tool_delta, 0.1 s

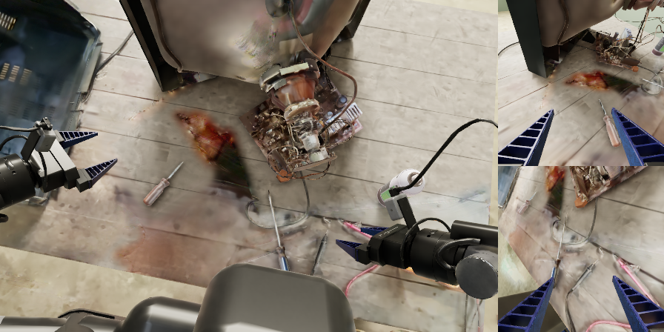R 220 920 98, -63 71 32, 77 53 36, 82. L -305 857 274, 74 43 52, 63 -16 -77, 80. Camera 1023, 0 96 26, 100 0 0

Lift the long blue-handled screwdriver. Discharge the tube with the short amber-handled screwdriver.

R502445508501479502494 L472521530509502498491
